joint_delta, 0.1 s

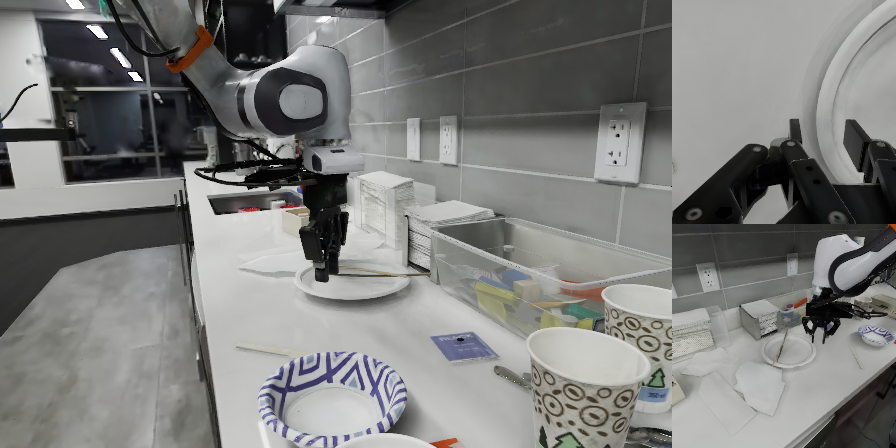R joints 5 13 -4 -121 2 135 64, 571 13 68, 0 2 -100, 90 43 0, 38. Camera 142 -521 302, 63 74 -22, 76 -65 -4

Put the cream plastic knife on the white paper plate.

R492425490403480526461499
